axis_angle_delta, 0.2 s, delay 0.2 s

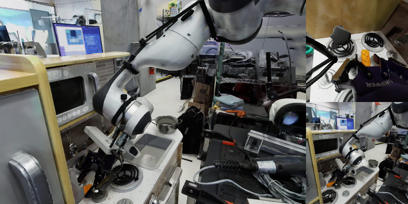R 678 165 33, 30 69 -66, 95 -28 14, 60. Camera 290 438 476, 42 -84 -34, -89 -45 0

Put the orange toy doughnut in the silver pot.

position: 0.7 0.9 -1.2; rotation: -0.41 -0.45 -0.79 0.5; gripper: 5.9
